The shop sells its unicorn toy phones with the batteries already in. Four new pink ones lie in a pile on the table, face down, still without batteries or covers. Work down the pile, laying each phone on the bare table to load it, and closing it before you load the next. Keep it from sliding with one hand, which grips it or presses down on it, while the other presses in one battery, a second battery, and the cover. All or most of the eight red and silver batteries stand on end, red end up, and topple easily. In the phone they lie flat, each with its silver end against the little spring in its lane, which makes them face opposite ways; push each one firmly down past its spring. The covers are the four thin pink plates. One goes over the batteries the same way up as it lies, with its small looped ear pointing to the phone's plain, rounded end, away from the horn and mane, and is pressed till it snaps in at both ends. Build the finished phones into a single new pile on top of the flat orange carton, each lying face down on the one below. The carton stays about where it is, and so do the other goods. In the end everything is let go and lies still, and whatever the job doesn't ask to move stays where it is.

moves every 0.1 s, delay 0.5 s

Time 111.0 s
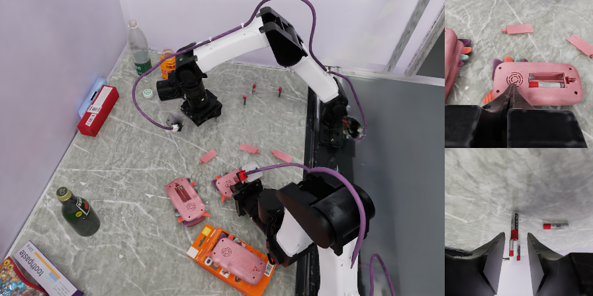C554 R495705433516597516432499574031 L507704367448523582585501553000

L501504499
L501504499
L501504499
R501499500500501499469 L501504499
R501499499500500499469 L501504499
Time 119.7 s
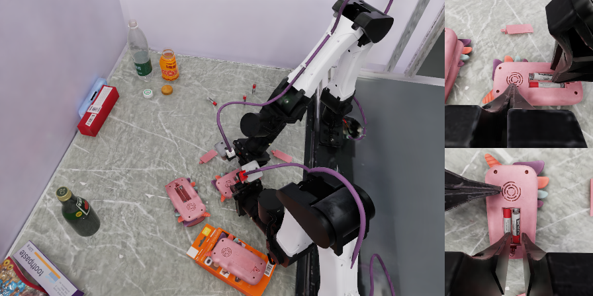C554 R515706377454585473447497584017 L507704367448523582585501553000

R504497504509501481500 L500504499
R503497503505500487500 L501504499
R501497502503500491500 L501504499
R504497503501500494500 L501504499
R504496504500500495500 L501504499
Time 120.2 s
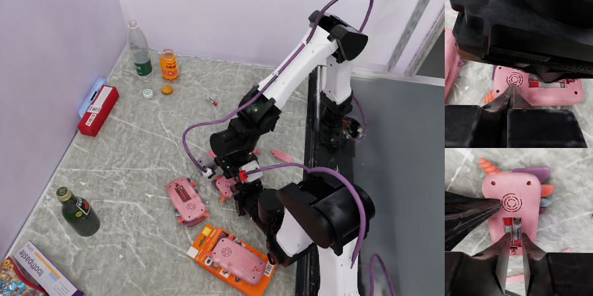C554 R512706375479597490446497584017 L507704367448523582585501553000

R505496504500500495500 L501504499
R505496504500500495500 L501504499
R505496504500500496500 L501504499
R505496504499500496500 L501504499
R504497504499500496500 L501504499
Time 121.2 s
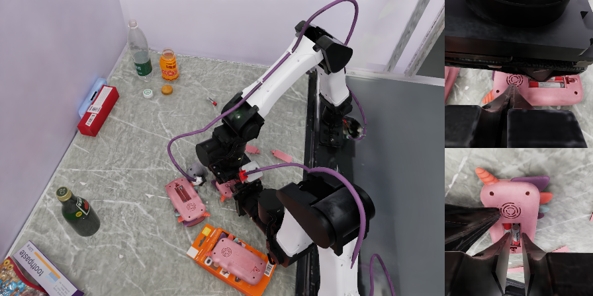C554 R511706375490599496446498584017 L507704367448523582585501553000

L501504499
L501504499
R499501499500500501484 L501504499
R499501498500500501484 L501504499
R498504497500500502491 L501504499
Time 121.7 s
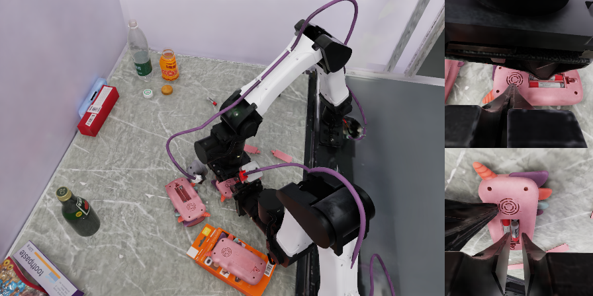C554 R512705375492600495446500584017 L507704367448523582585501553000

R499508496 L501504499
R499511497 L501504499
R500514498 L501504499
R503516501 L501504499
R506518503 L501504499
R506516503 L501504499
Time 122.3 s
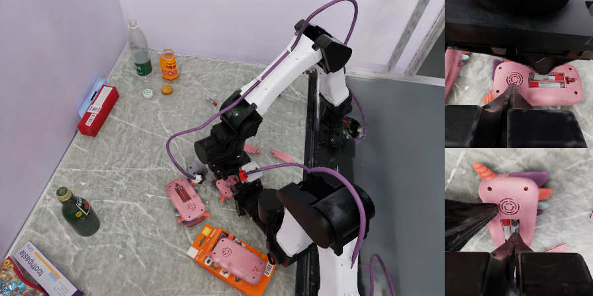C554 R511705375492600495446500584000 L507704367448523582585501553000

R507516504501500499500 L501504499
R507514504 L501504499
R507512504 L501504499
R507512504 L501504499
R507512504 L501504499
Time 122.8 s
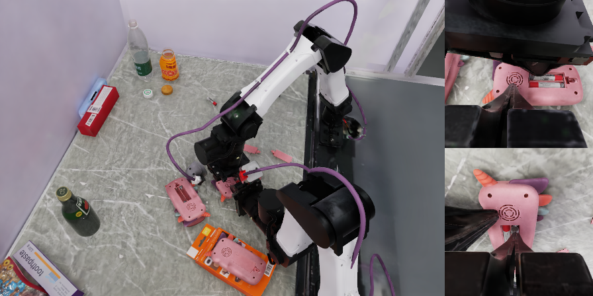C554 R511707375490599494446500584000 L507704367448523582585501553000

R507512504 L501504499
R507512504 L501504499
R507512504 L501504499
R507512504502500498500 L501504499
R507512504 L501504499
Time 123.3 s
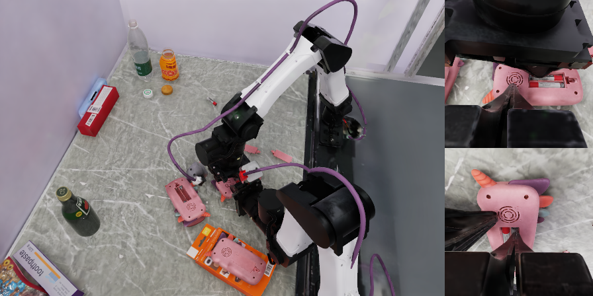C554 R511708375490599494446500584000 L507704367448523582585501553000

R507512504 L501504499
R507512504502500498500 L501504499
R507512504502500497500 L501504499
R507512504502500497500 L501504499
R507512504502500497500 L501504499
R507512504502500497500 L501504499
R510508506503500496500 L501504499
R513504508504500495500 L501504499
R513494508504500495500 L501504499
R513484508504501495500 L501504499
R508478508502505498500 L501504499
R501472507500510501500 L501504499
R494472510496523508500 L501504499
R491472514494536513500 L501504499
R493477528494546516500 L501504499
R496485538495551516500 L501504499
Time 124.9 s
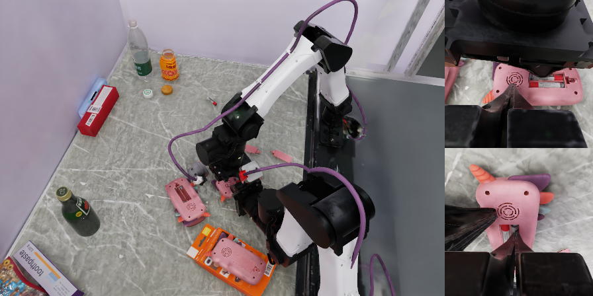C554 R513708376492600496446500584000 L507704367448523582585501553000

R499493546497552515500 L501504499
R500496549499552515500 L501504499
R499499545500547514500 L501504499
R498500540501541514500 L501504499
R497504530501530512500 L501504499
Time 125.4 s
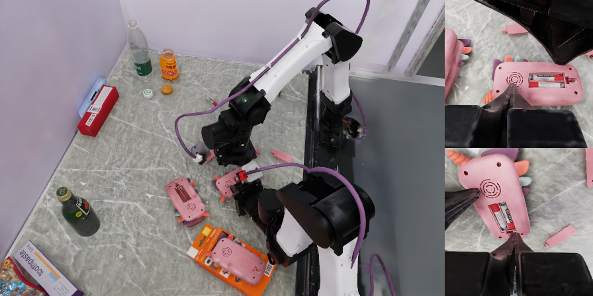C554 R515702382486599496473500596000 L507704367448523582585501553000

R497508524502522509500 L501504499
R497506516502514507500 L500504499
R497504512502509505500 L501504499
R495499508502506505500 L501504499
R494496507502505505500 L500504499
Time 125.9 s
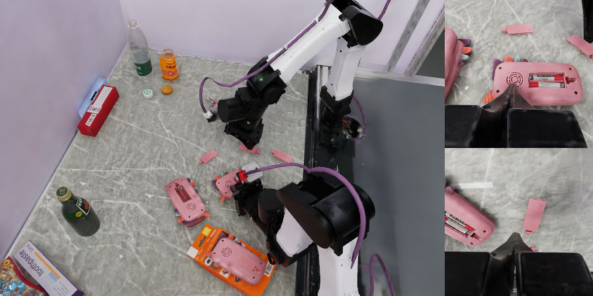C554 R520703399477597507526499597000 L507704367448523582585501553000

R494495506502504505500 L501504499
R494495506502504505500 L501504499
R494495506502504505500 L501504499
R494495506502504504500 L501504499
R495496506501503504500 L501504499
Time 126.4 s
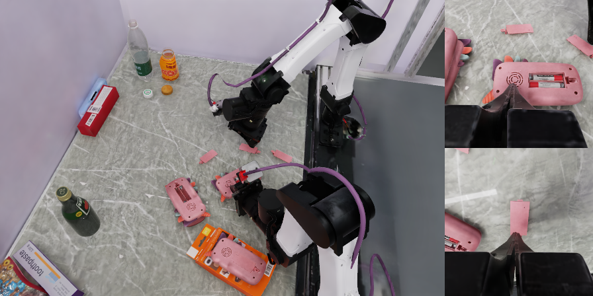C554 R521707403477597510537499593000 L507704367448523582585501553000

R497498505501502502500 L501504499
R499499503 L501504499
L501504499
L501504499
L501504499
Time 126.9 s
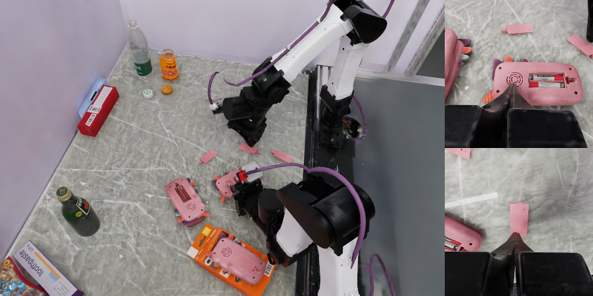C554 R520706403474596512539499592000 L507704367448523582585501553000

L501504499
R498502499500500501540 L501504499
R496503498499499501540 L501504499
R494507499499499502534 L501504499
R494511500 L501504499
R495515502 L501504499
R496517502 L501504499
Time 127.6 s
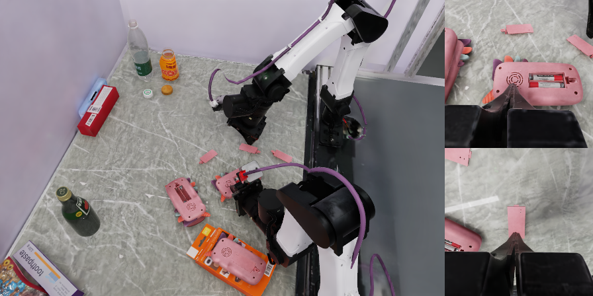C554 R520706405473595513540499591004 L507704367448523582585501553000

R498517502501499498500 L501504499
R500516502501499497500 L501504499
R500513502501499497500 L501504499
R502511503501499497500 L501504499
R503509502501498497500 L501504499
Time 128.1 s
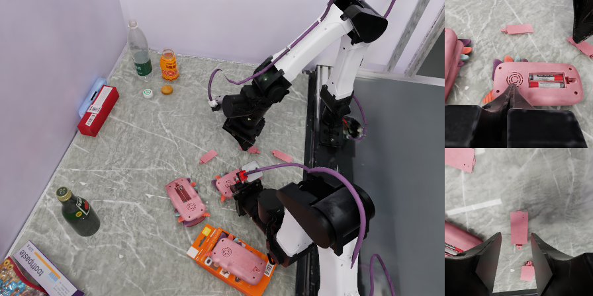C554 R518707405470595512541501591041 L507704367448523582585501553000

R503508502501498497500 L501504499
R502507501501498498500 L501504499
R502507501501498497500 L501504499
R502507501501498497500 L501504499
R503507501501498497500 L501504499
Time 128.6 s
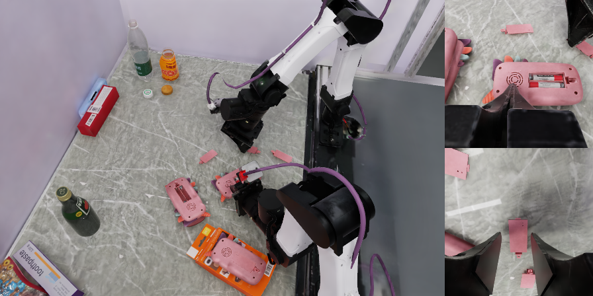C554 R517710405471595513542501591041 L507704367448523582585501553000

R502505501 L501504499
R501502500 L501504499
L501504499
L501504499
L501504499
L501504499
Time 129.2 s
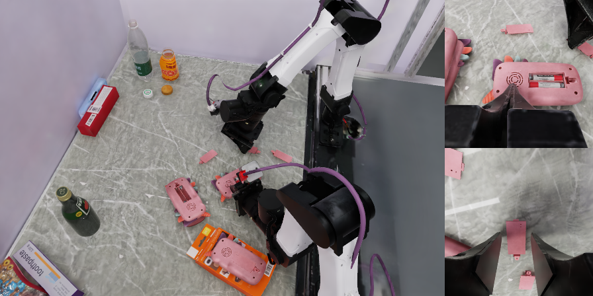C554 R518712405473595513541499591041 L507704367448523582585501553000

L501504499
R500500499499500500478 L501504499
R500500499499500500478 L501504499
R500500499500500500484 L501504499
L501504499
L501504499
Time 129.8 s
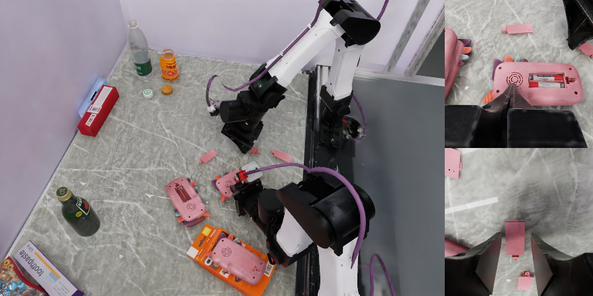C554 R518712406473595514540498591041 L507704367448523582585501553000

L501504499
R504495500500499498506 L501504499
R508491502501499497500 L501504499
R506482496501492497500 L501504499
R503474489501485498500 L501504499
R496468474500470501500 L501504499
R489465461499457505500 L501504499
R489467451499450506500 L500504499
R490470448499448505500 L501504499
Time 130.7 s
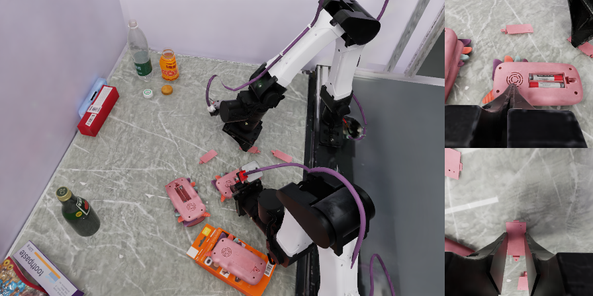C554 R518712406474595514540498592023 L507704367448523582585501553000

R488472445498450506500 L501504499
R487475443498451506500 L500504499
R490486451498461505500 L500504499
R491494459498469504500 L501504499
R492500471498480504500 L501504498
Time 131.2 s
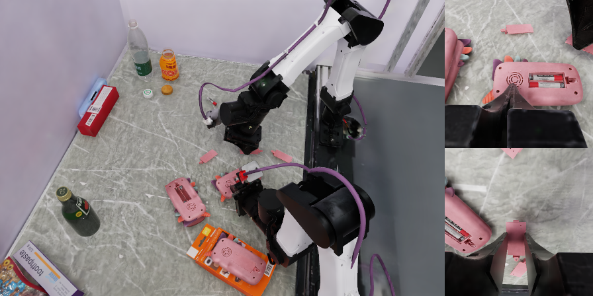C554 R517705396470595503503497600023 L507704367448523582585501553000

R491503477497486504500 L501504499
R492501482497491504500 L500504499
R494499486497494503500 L500504499
R495496489497496502500 L501504499
R497495490497497502500 L501504499
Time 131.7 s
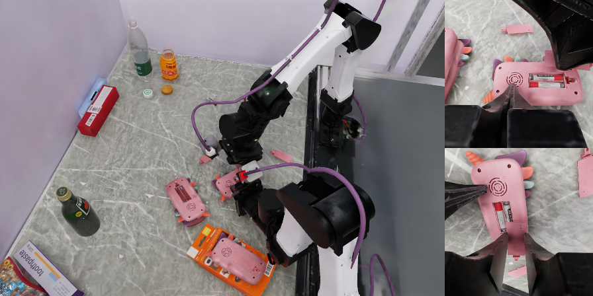C554 R514701379469594486455498589023 L507704367448523582585501553000

R497495491498498502500 L501504499
R496495491498498502500 L501504499
R496495491498498502500 L501504499
R496495491498498502500 L501504499
R496494492498498502500 L501504499
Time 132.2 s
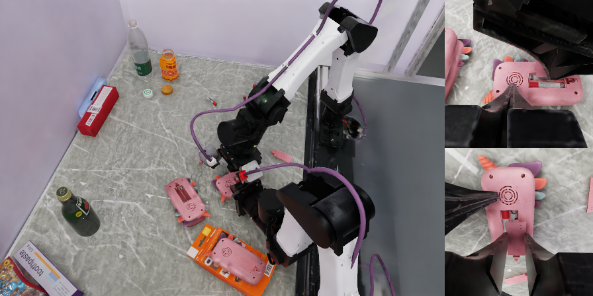C554 R513703377470594484448498586023 L507704367448523582585501553000

R496494493498499502500 L501504499
R496495495 L501504499
R498497498 L501504499
L501504499
L501504499
L501504499
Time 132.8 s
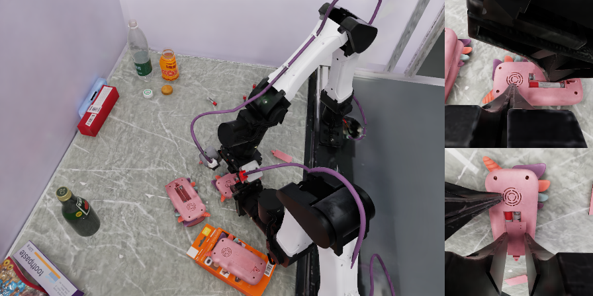C554 R513703375470594483447499585024 L507704367448523582585501553000

R499501499499500501500 L501504499
R499502498 L500504499
R499505498 L501504499
R501509499 L501504499
R502511500 L501504499
R504513502 L500504499
R506513504502501498500 L500504499
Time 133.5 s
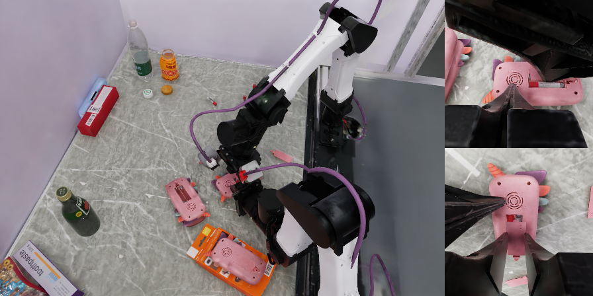C554 R512702374468593481447499585024 L507704367448523582585501553000

R508513506502501497500 L501504499
R509512506502501497500 L501504499
R509511506502501497500 L501504499
R508510506502501497500 L501504499
R508510506502501497500 L501504499
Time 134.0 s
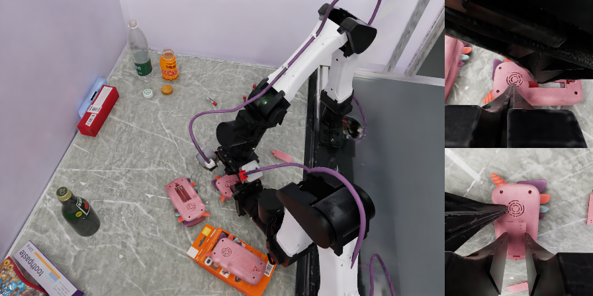C554 R510702373466592479446499584024 L507704367448523582585501553000

R508510506502501497500 L501504499
R507509505502501497500 L501504499
R505506504 L501504499
R502502502 L501504499
L501504499
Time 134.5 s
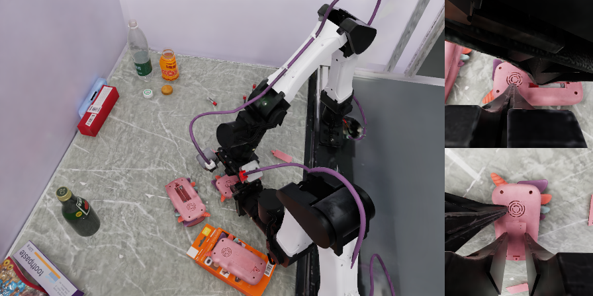C554 R510703373466592480446499584024 L507704367448523582585501553000

L501504499
L501504499
L501504499
L501504499
R500500501500500500514 L501504499
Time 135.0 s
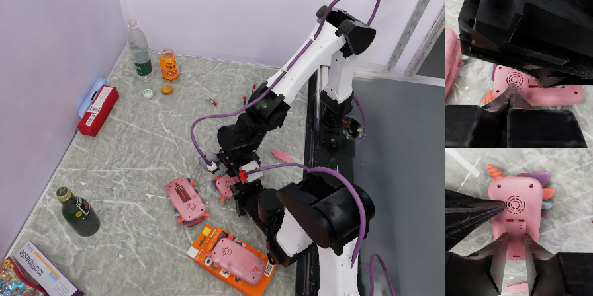C554 R512705374469593481447499584024 L507704367448523582585501553000

R500500501500500500510 L501504499
R500500501500500500507 L501504499
L501504499
L501504499
L500504499
R506500504503500496500 L501504499
R511500507505500493500 L501504499
R511498509507500489500 L501504499
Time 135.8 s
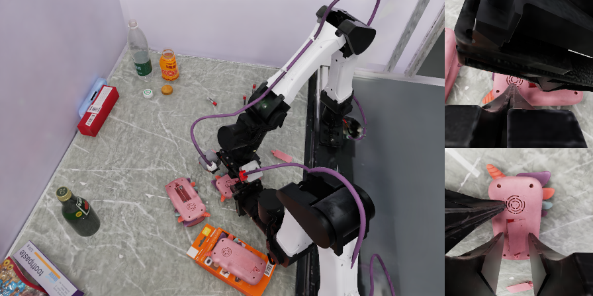C554 R512705374469593481447499585034 L507704367448523582585501553000

R508494507508500487500 L500504499
R500491501506500489500 L500504499
R498491498505500491500 L501504499
R497493497503500495500 L501504499
R495494497501500497500 L500504499
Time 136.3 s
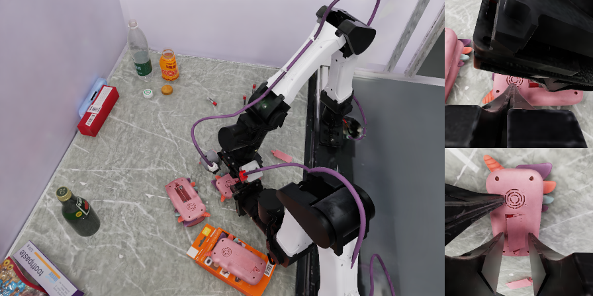C554 R515706376472595484447499585034 L507704367448523582585501553000

R496495497 L500504499
R496495497 L501504499
R496495497 L501504498
R496495497 L501504498
R495496497 L501504499
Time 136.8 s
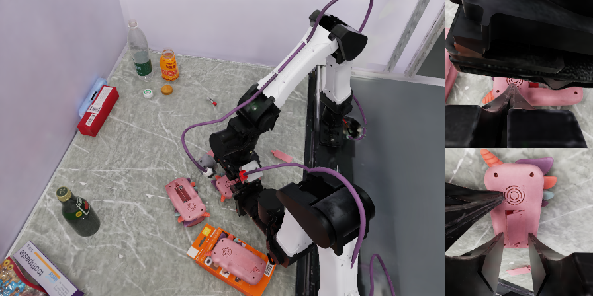C554 R515704376482598490447498585034 L507704367448523582585501553000

R496496498 L500504499
R498498500 L501504499
L501504499
L501504499
L500504499
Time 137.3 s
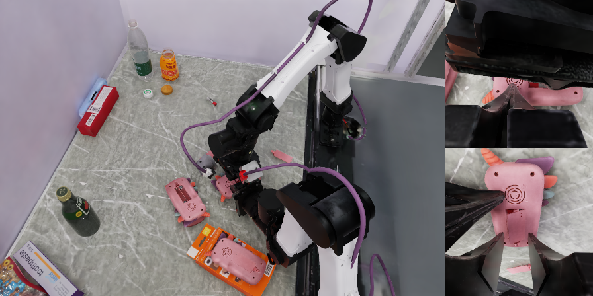C554 R515704375483598491447499585034 L507704367448523582585501553000

L501504499
L501504499
L501504499
R499500499500499501478 L500504499
R499500499500499501478 L501504499
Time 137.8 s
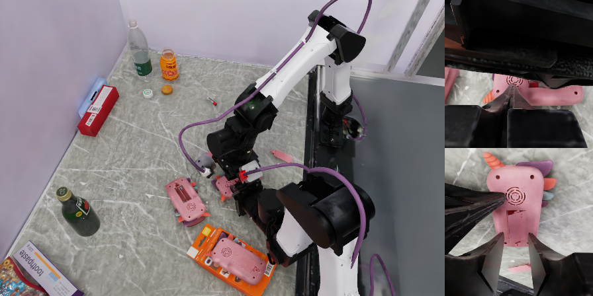C554 R514703375483598490447499585034 L507704367448523582585501553000

R499500499500500501484 L501504499
L501504499
L500504499
L501504499
R498502498 L501504499
R497503497499499501500 L501504499
R497507497 L500504499
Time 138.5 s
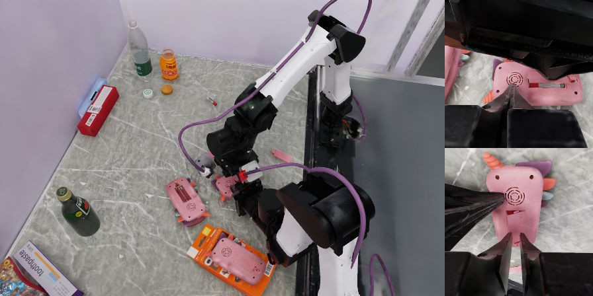C554 R514703375483598490447499585012 L507704367448523582585501553000

R496511497 L501504499
R498513498 L501504499
R500515500 L501504499
R503515502 L501504499
R506516504 L501504499
R508515506 L501504499
R509515506 L501504499
R509513506502499498500 L501504499
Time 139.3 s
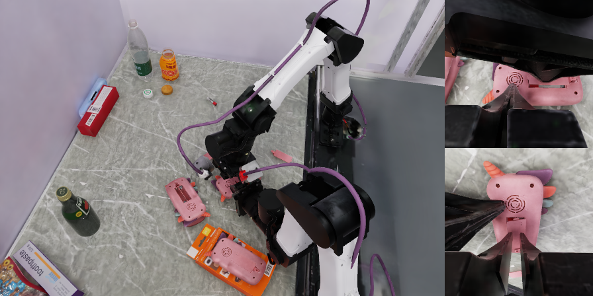C554 R512705374481598489447499585012 L507704367448523582585501553000

R510513507502499497500 L501504499
R510513507502499497500 L500504499
R510513507502499497500 L501504499
R509512507503499497500 L501504499
R510513507503499497500 L501504499
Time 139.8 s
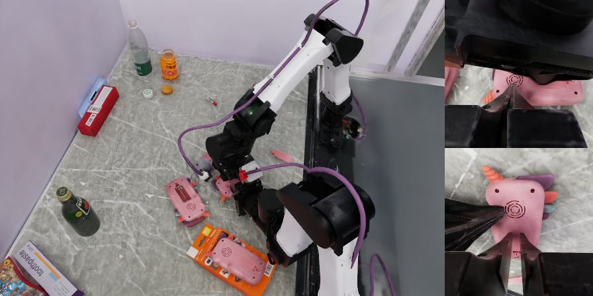C554 R512707374480597488447499585012 L507704367448523582585501553000

R510512507503499497500 L500504499
R510512507502499497500 L500504499
R510513507502499497500 L501504499
R510513507502499497500 L501504499
R510513507502499497500 L501504499
R510513507503500497500 L500504499
R510512507503500497500 L501504499
R510512507503500497500 L501504499
R510512507502499497500 L501504499
R513509509503499495500 L501504499
R517505511504499494500 L501504499
R517493512505499494500 L501504499
R517482512505499494500 L501504499
R510476513503502497500 L501503499
R502472511500504500500 L501503499
R489473525497516506500 L500503499
R481476542496527509500 L500503499
R478481564496537510500 L502506497496500498500
R478488578498541510500 L503508494494500497500
R478494583499542510500 L500503491492497495500
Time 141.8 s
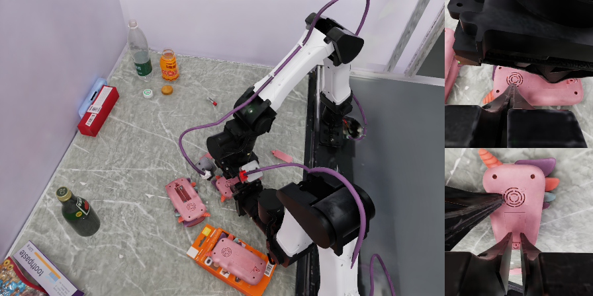C554 R515705376485598491447499585012 L507704367448523582585501553000

R477497583500541511500 L498499487491493494500
R478500582501538511500 L495499484490483492500
R477501582502536511500 L493502482489472491500
R477503582503535510500 L493499487490468491500
R478504582504535510500 L489485497496467495500
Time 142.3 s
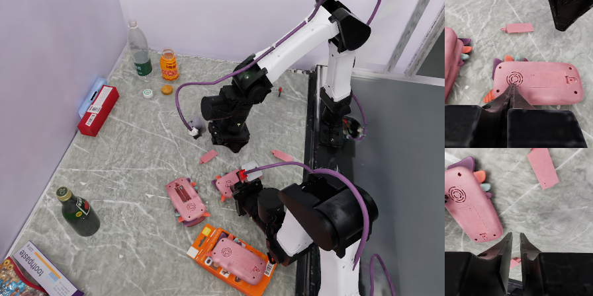C554 R507698395474596494479500598012 L507704367448525582585501553000

R482509573504532508500 L488475503500468497500
R486514564504529506500 L489473505502469498500
R490516546504522504500 L489471508503470498500
R492514534504517503500 L489469511505471499500
R494510522503512503500 L489467514507472500500
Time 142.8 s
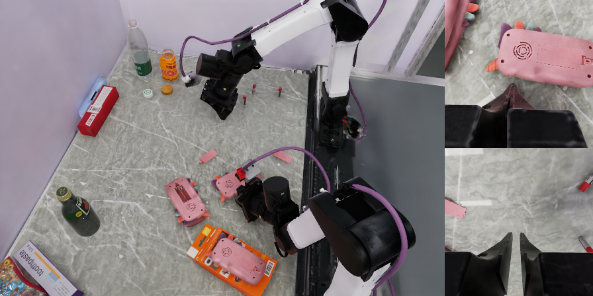C554 R499699428466593509527501596012 L510710360439550562573503568000

R497507515503509502500 L489467518509473501500
R498504511503506501500 L489470519509474501500
R499502509503505501500 L490472520509474500500
R500502508503504501500 L490473521511473499500
R500501507503504501500 L491474523512473499500
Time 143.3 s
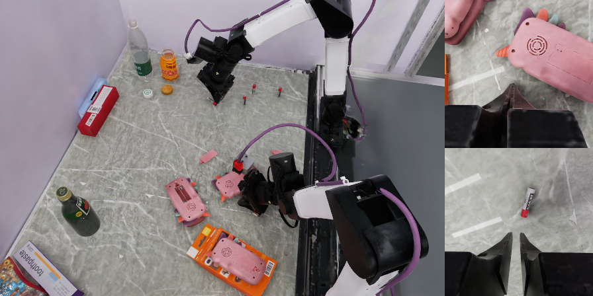C554 R495704447467592521554500584012 L512709357429563532549511586000

R500501507503504501500 L492476522514471498500
R500501507503504501500 L493478522514470498500
R500501506502503501500 L494479523514469497500
R501501504 L495481524514468496500
R502502502 L497483526515467494500
